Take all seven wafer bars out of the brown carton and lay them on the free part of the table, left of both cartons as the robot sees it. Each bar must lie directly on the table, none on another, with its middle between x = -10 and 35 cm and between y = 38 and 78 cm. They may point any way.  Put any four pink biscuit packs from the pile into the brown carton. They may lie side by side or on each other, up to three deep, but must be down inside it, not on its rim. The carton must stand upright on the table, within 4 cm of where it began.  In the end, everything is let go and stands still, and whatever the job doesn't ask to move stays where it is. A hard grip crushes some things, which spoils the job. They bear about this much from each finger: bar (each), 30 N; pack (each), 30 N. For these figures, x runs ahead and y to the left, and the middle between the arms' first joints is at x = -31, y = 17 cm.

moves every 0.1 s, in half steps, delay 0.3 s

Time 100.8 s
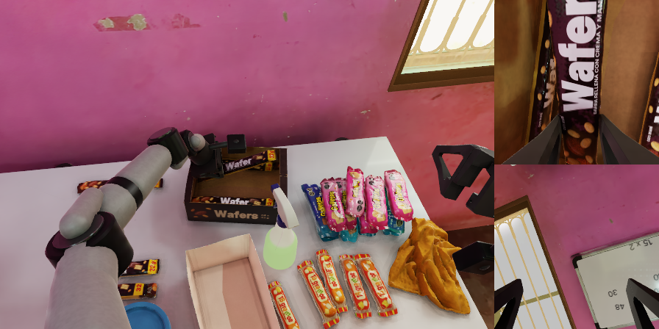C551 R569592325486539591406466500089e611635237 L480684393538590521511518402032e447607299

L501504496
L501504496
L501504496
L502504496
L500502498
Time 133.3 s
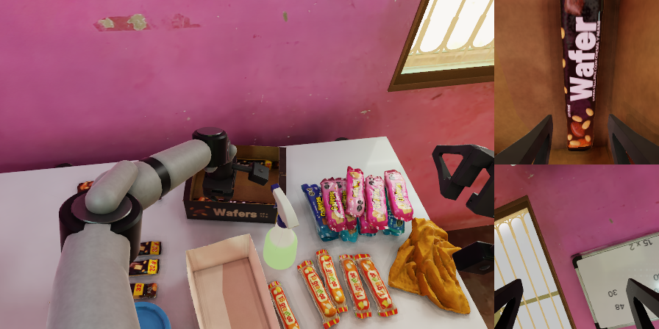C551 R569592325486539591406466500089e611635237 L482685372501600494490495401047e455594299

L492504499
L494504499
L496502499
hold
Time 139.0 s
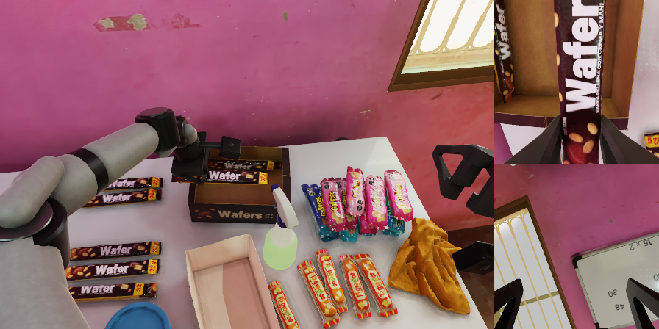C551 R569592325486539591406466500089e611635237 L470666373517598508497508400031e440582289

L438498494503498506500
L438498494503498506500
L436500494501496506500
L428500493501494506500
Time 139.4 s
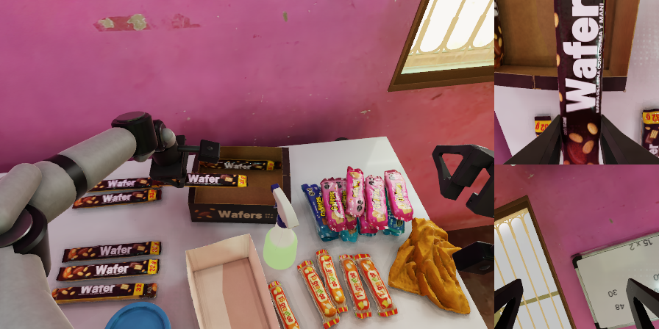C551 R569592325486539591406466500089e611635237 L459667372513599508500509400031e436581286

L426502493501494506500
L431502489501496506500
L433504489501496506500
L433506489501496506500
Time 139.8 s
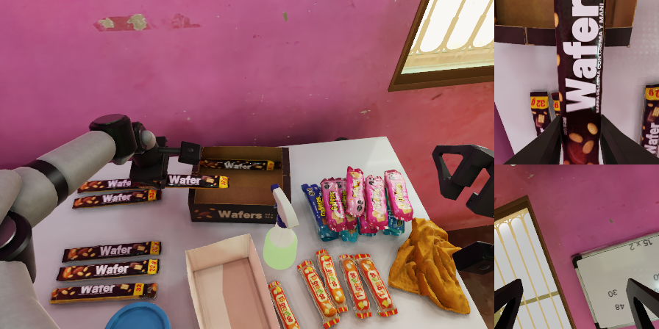C551 R569592325486539591406466500089e611635237 L447666371510599510502510401031e434581283

L429506489501496508500
L429506487499496508500
L433504489499496506500
L437508490499496504500
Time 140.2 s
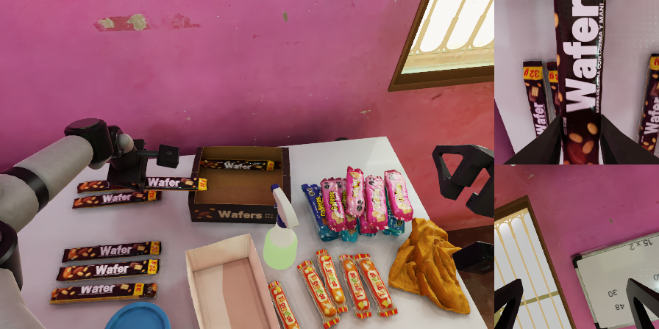C551 R569592325486539591406466500089e611635237 L435667369506599511505510401031e431581281

L439512488501496504500
L443522489501496504500
L448526493501496504500
L456534496
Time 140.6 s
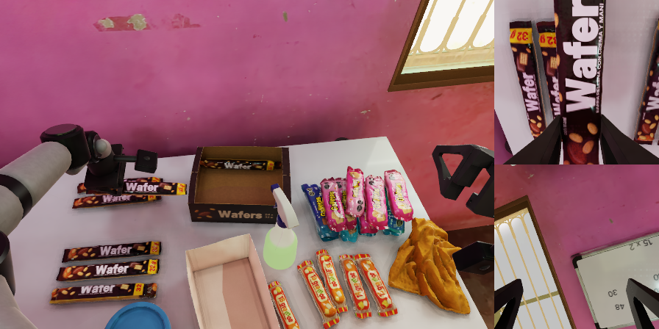C551 R569592325486539591406466500089e611635237 L423669367502599510507510401031e429582280

L464540497
L468548500
L470550498
L488534500
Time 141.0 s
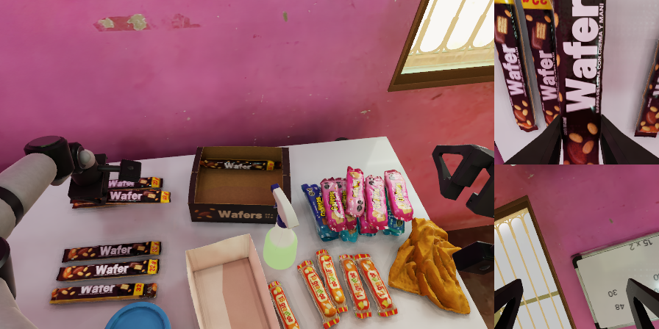C551 R569592325486539591406466500089e611635237 L413675365500600509510509401031e428586280

L498528504
L495526507
L491526507
L494526501
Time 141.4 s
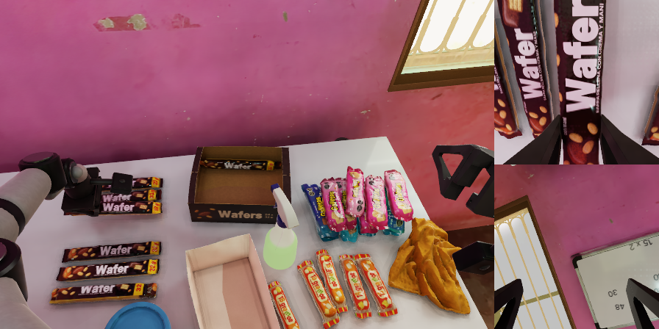C551 R569592325486539591406466500089e611635237 L408684364500600509511509401031e428592282

L500520502
L503512506
L503514506
L503514504
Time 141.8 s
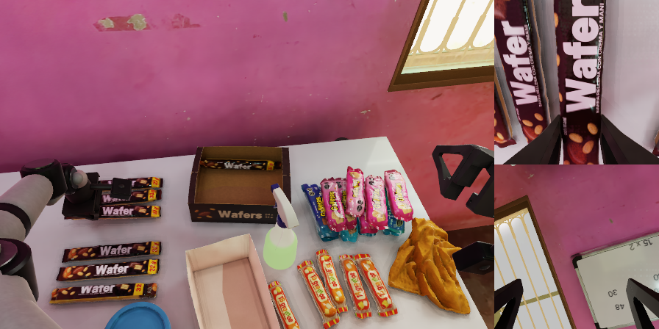C551 R569592325486539591406466500089e611635237 L406689364500600509511509401031e428595283

L504516502
L504514502
L501508504
L501504504
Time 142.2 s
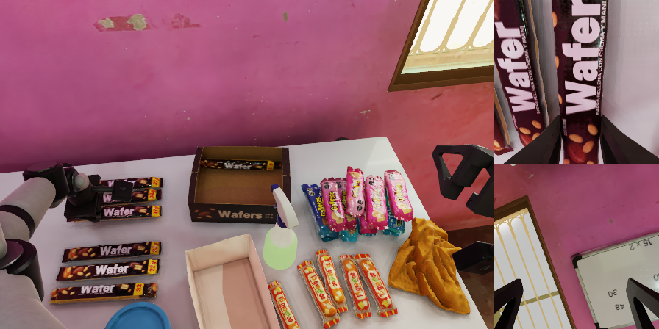C551 R569592325486539591406466500089e611635237 L406691364500600510511510401031e429597284

L503500504
L501498504
L501498504
L501498504
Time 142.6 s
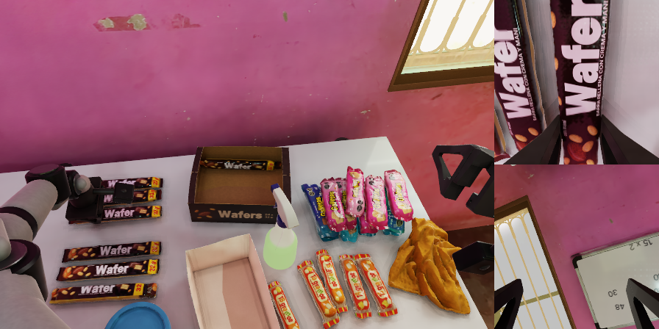C551 R569592325486539591406466500089e611635237 L406693364500600510511510401031e429598285

L501498504
hold
hold
hold
L500498500500500502514
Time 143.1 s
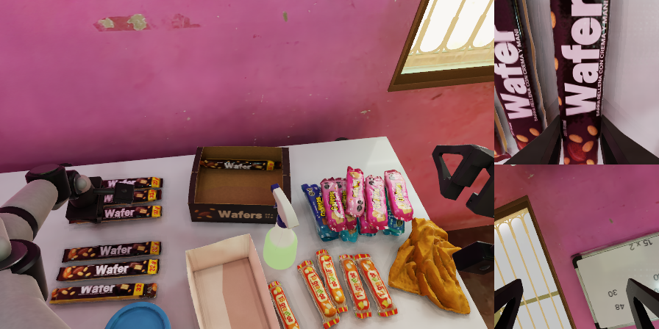C551 R569592325486539591406466500089e611635237 L406693365500600510510510401031e429598285

L500498500500500502511
L500498500500500500507
L500496500
L499476496
L501452494
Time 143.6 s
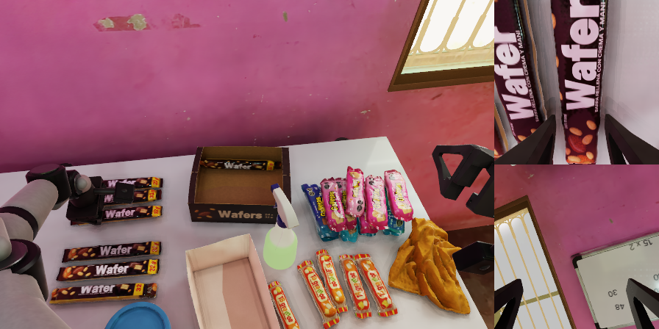C551 R569592325486539591406466500089e611635237 L407693365500599510510510401041e429598285

L520420505502500500495
L527404509504500502495
L556406521508504501493
L573416529510506499500
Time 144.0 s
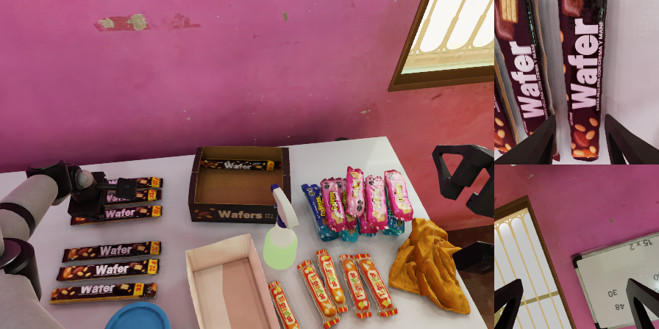C551 R569592325486539591406466500089e611635237 L409687366500599511508511401041e428594283

L571442525508506499500
L562458522506504501500
L537478513
L547488514502504500500
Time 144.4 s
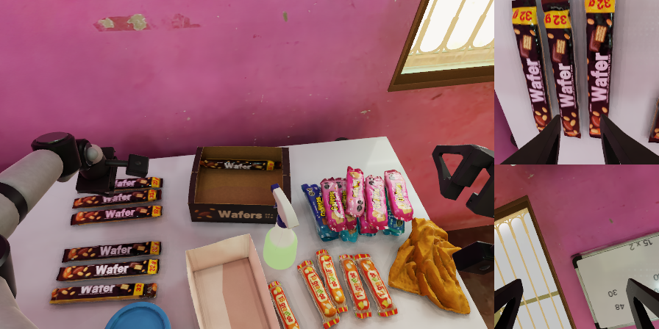C551 R569592325486539591406466500089e611635237 L420670370500599517505517402033e429584280

L552490517
L564490522502504500500
L570490523
L564492520504504499500
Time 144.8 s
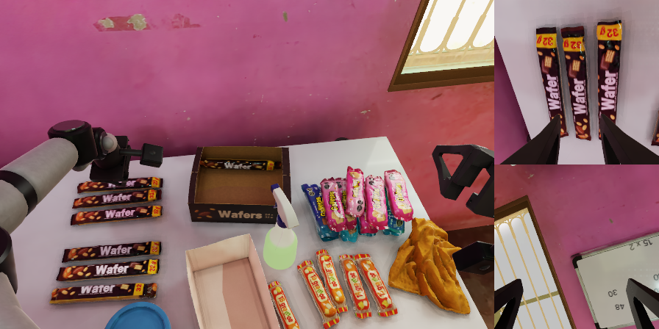C551 R569592325486539591406466500089e611635237 L428666373500598519504519402033e431581280

L562490522
L562488522504502499500
L563488524
L562488522504502501500
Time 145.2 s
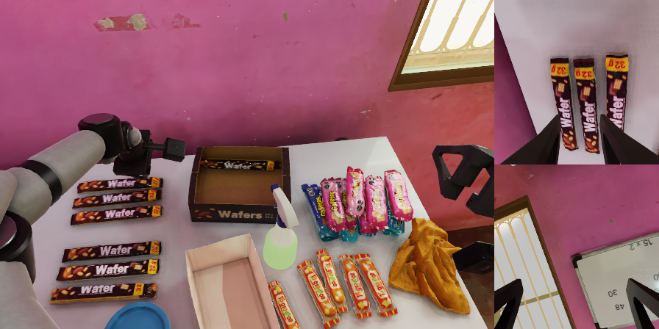C551 R569592325486539591406466500089e611635237 L439665377500598521501521402033e434581284

L564490522502504500500
L559488524504502499500
L559488524504502499500
L554490523
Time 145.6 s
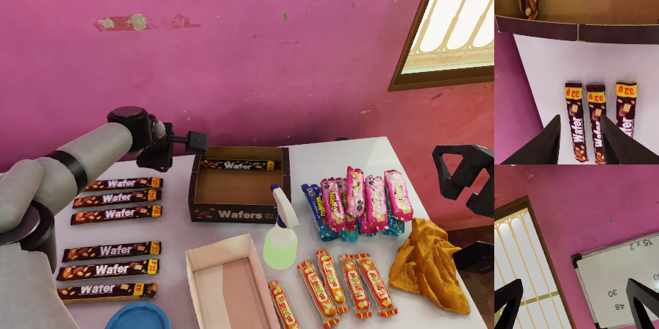C551 R569592325486539591406466500089e611635237 L451663382500597523499523403033e439581287

L553488525504502501500
L556490523
L556492521502502500500
L554492521
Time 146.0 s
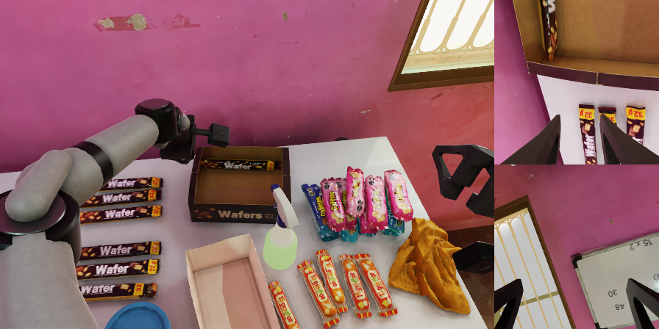C551 R569592325486539591406466500089e611635237 L463661387502597526497526403033e444582291

L556494519502502502500
L554496519
L550498516500502500500
L533500510
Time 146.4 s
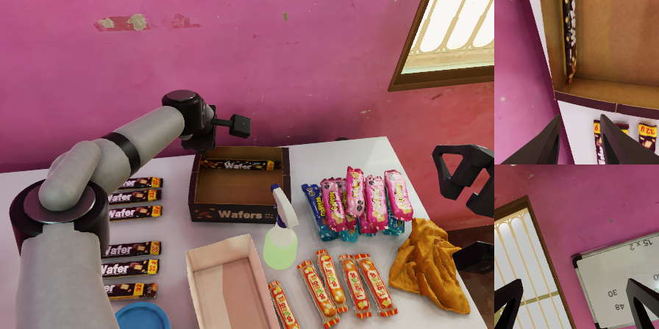C551 R569592325486539591406466500089e611635237 L474658392502596529495529404033e450583295

L523508507500500500500
L517512506
L519514506
L512508503
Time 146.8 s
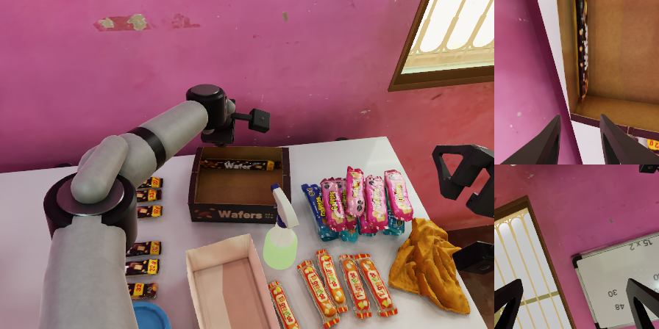C551 R569592325486539591406466500089e611635237 L483657395503595531493531405033e456584298

L502512500
L494516499
L494520497
L496518499
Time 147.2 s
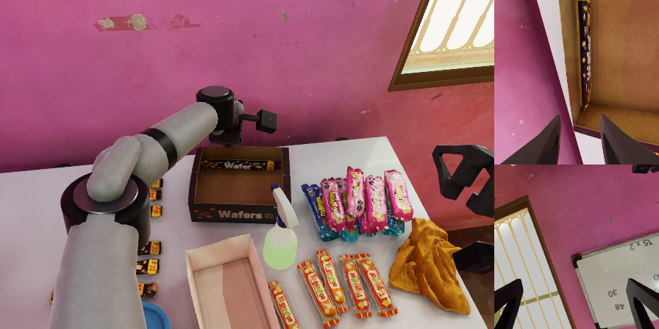C551 R569592325486539591406466500089e611635237 L487659397503595531492531405033e459586299

L496518499
L494518499
L496512499
L496506499
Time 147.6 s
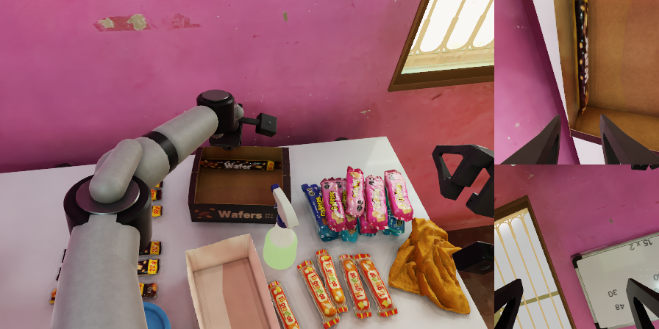C551 R569592325486539591406466500089e611635237 L487662396503595530493530405033e459587299

L496502499
L496502499
L496502499
L496502499
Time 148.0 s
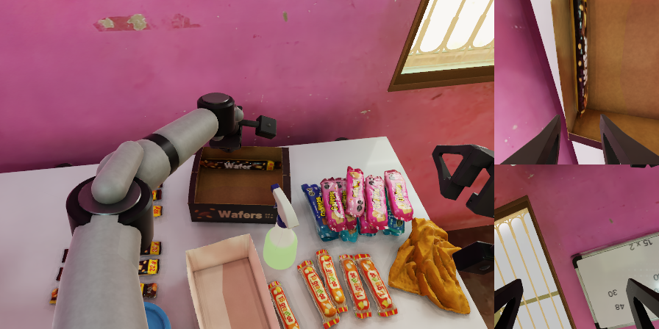C551 R569592325486539591406466500089e611635237 L487663396503595530493530405033e459588300

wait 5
L500510500504500501500
L502520500508500499500
L504540497512500500500
L509554491514500498500
L503562490516498498500
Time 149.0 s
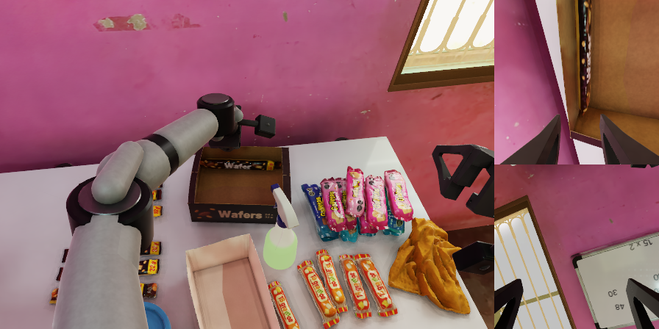C551 R569592325486539591406466500089e611635237 L486663397502594533494533406033e459589300

L501560492516498498500
L504558499514498498500
L505554505510498499500
L502550512
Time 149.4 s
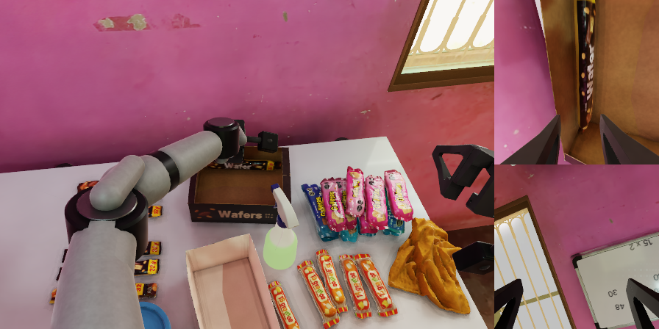C551 R569592325486539591406466500089e611635237 L488673397503590544495544411033e457594300

L505544523
L510536519
L515530512
L516526504
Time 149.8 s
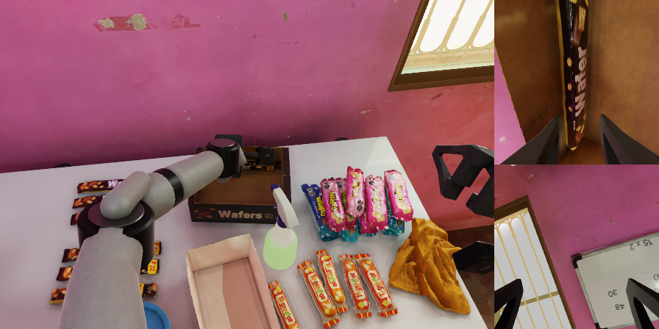C551 R569592325486539591406466500089e611635237 L486683399500587550497550413033e458601301

L510522499
L507514495
L505512491
L505510478
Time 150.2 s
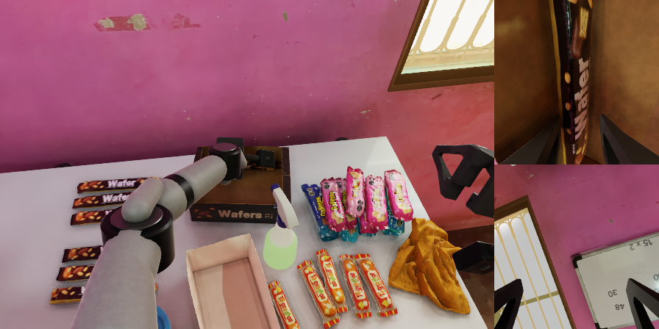C551 R569592325486539591406466500089e611635237 L487688402501586550497550414033e462606302

L504508468494502497500
L503510458486502498500
L496512453478500499500
L495496461486500500500
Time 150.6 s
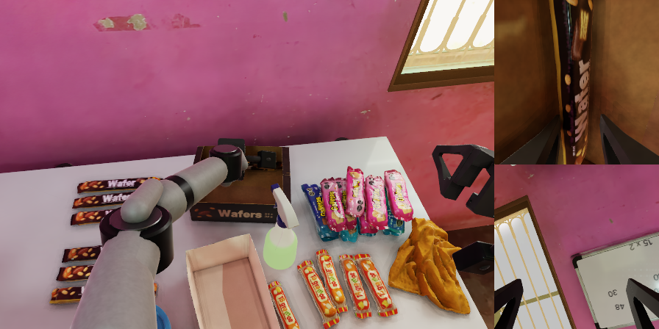C551 R569592325486539591406466500089e611635237 L488689401502586551496551414033e461606302

L498482471494500501500
L489466491492502501500
L481448508486502500500
L482466512484500500500
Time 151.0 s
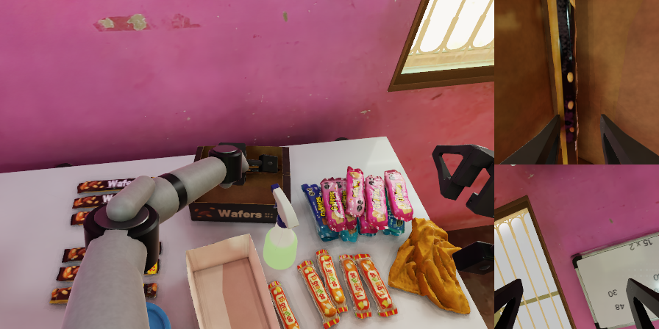C551 R569592325486539591406466500089e611635237 L489688394502590544496544410034e458602301

L484490512488500500500
L498512504488502500500
L512516498488504498500
L510506499494504499500
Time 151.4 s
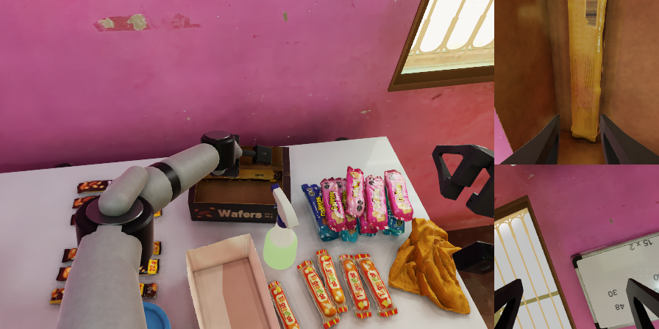C551 R569592325486539591406466500089e611635237 L484682395500593536497536407034e458598301

L506502499
L504500499
L504500499
L502500498
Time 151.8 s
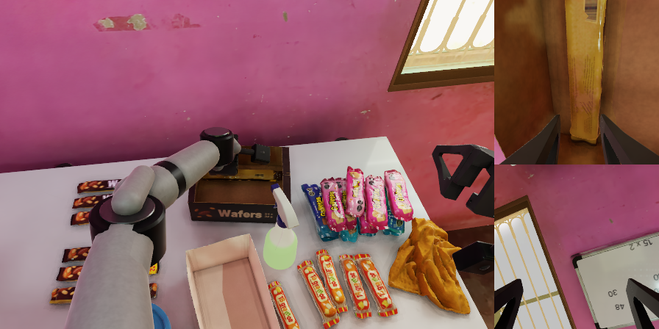C551 R569592325486539591406466500089e611635237 L484684395500595531496531405034e461600302

L504500497
hold
hold
L502504498496498499507
L504508499492498499507
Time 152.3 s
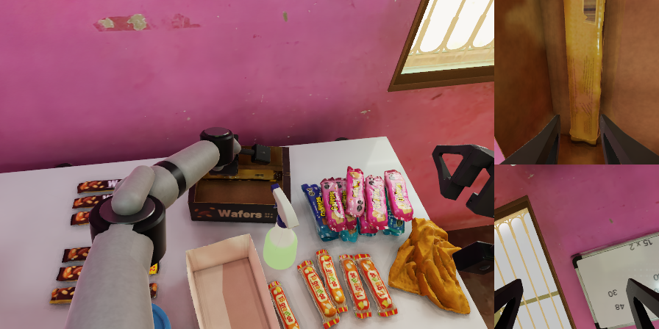C551 R569592325486539591406466500089e611635237 L484684395501595531496531405034e461600302

L508520499488498500505
L510530499486498500500
L512538502490498499500
L512542503
L508528501498502500495
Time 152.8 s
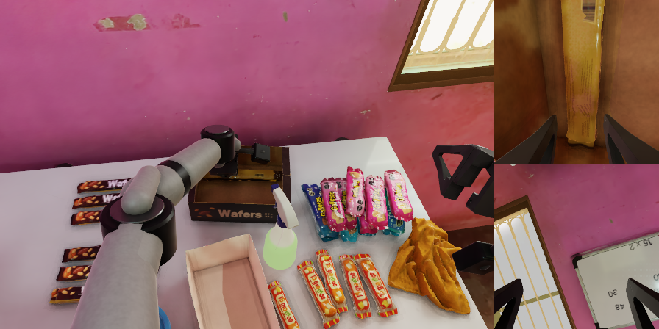C551 R569592325486539591406466500089e611635237 L484686395500597525497525403040e465601303

L506514497498502500495
L504500499500500500493
L500498500502498500493
L500498502502500500493
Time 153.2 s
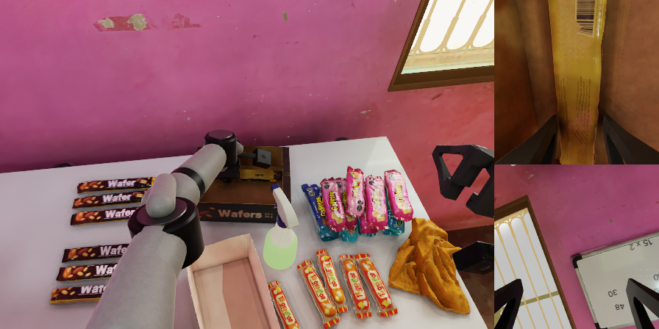C551 R569592325486539591406466500089e611635237 L485693396501598522498522402037e471605304

L504498502502500500493
L498498502502500500495
L498498502502500500495
L491496495500500498507
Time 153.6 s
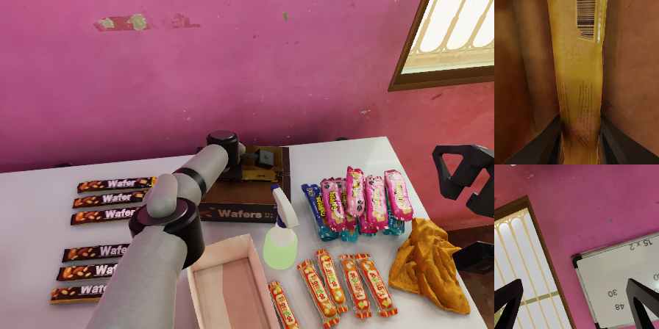C551 R569592325486539591406466500089e611635237 L487693395501598522497522402032e471605304

L481492488501500496500
L467492488501498496500
L455492492
L458492497501498496500
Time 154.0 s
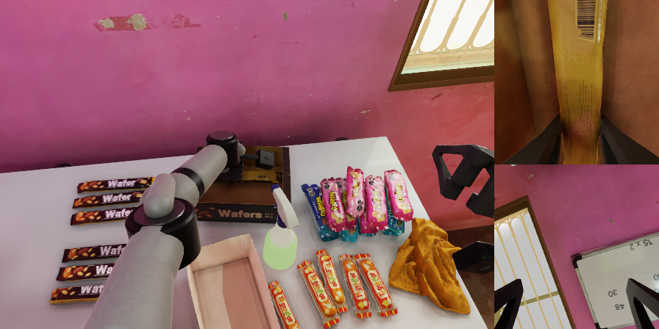C551 R569592325486539591406466500089e611635237 L487693394503598522497522402032e469605304

L468492500501498492500
L482486502500500482500
L494482501501500476500
L496480499499500476500
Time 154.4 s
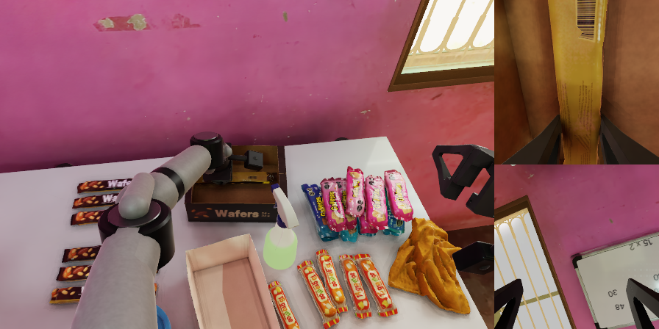C551 R569592325486539591406466500089e611635237 L480692393505597522499522402032e462604302

L496482499499500476500
L496482499499500474500
L495488495497500473500
L491490493497500475500
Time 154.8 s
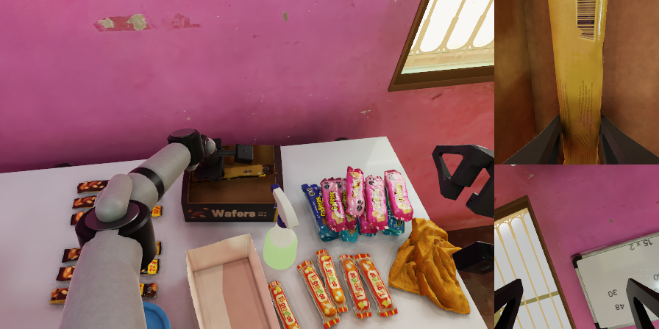C551 R569592325486539591406466500089e611635237 L478688394519595523502523403032e456603301

L491490495497500475500
L493494495498500486500
L495502495499500494500
L499504496
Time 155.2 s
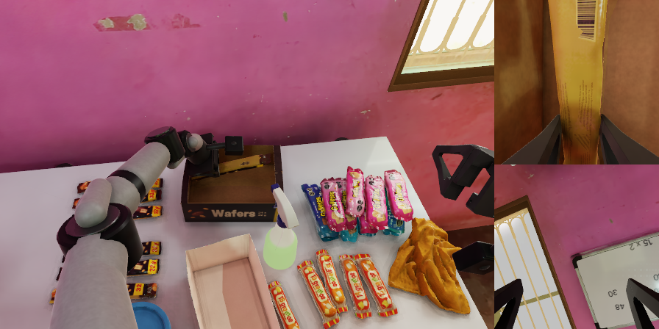C551 R569592325486539591406466500089e611635237 L478684394536591522506522403032e451603300

L499504496
L499504496
hold
hold
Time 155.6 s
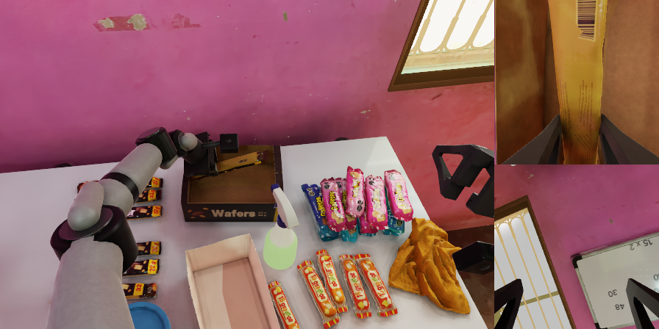C551 R569592325486539591406466500089e611635237 L477683394540589522507521403032e450604299

hold
hold
hold
L518482500
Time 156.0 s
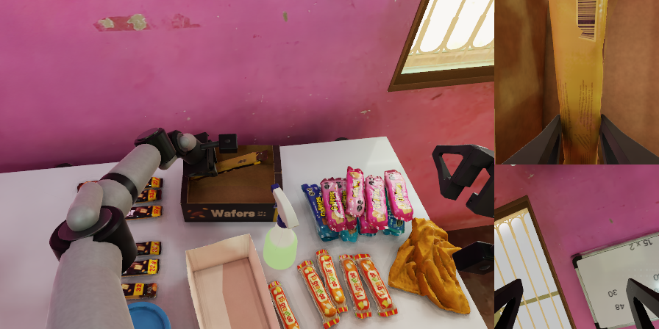C551 R569592325486539591406466500089e611635237 L477683394540589522507521403032e450604299

L534466500500500502500
L546436502500500514500
L550408506501500520500
L533402506503500527500
L514416502502500531500
L487452488499500524500
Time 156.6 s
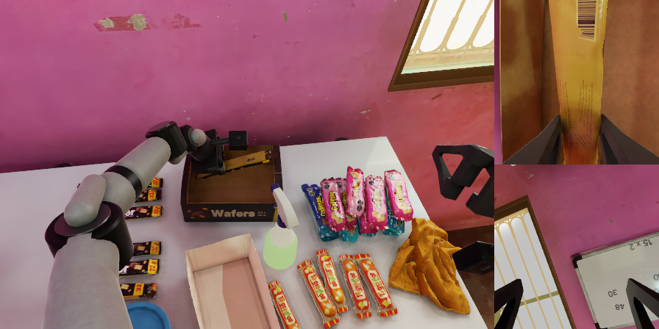C551 R569592325486539591406466500089e611635237 L483677392536591520506520402032e450599299

L466478480496500514500
L445498473495498509500
L423504474495492507500
L427498475495494507500
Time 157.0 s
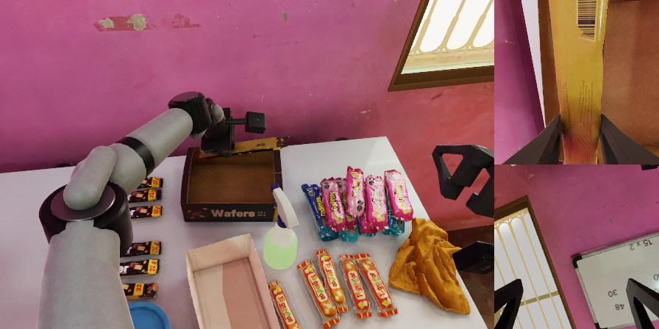C551 R569592325486539591406466500089e611635237 L486663392522595521501522402032e452588298

L439496476495496507500
L443498475495498505500
L441500474495496505500
L437500472495496505500
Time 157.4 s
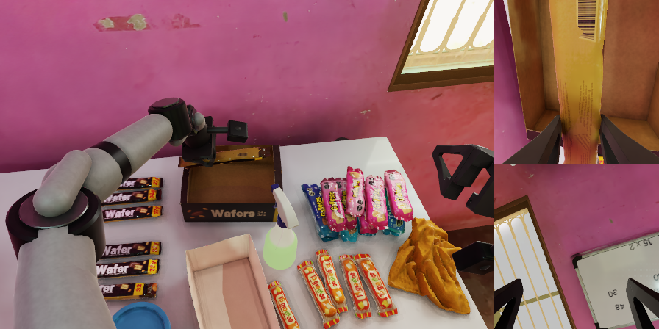C551 R569592325486539591406466500089e611635237 L474665386517597518503517402032e446586294

L439498472495498505500
L443498473495498505500
L441498474495498505500
L443498473493498505500
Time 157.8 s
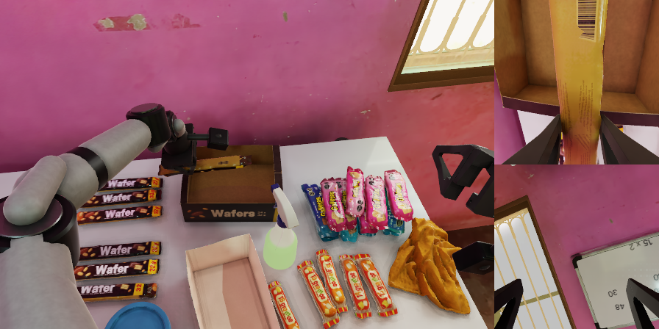C551 R569592325486539591406466500089e611635237 L463666380514598514504514401032e441584290

L441498472493498505500
L441498472495498507500
L441500474495498507500
L439500474495498505500
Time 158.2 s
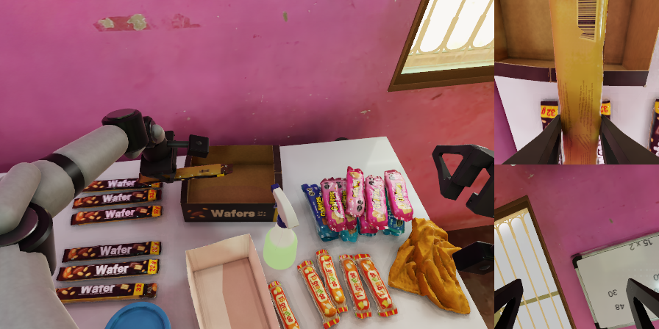C551 R569592325486539591406466500089e611635237 L452667375511599510505510401032e437582286

L439498474495498505500
L433498471495496507500
L437498472495496507500
L439498474495498507500
